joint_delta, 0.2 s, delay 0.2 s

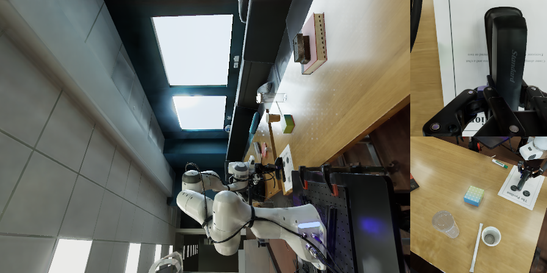R joints 70 45 0 -106 2 149 49, 213 584 65, -2 -3 -100, -31 95 -2, 31. Camera 207 -832 514, 16 99 4, 0 4 -100

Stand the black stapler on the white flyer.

R498518502512482519506470
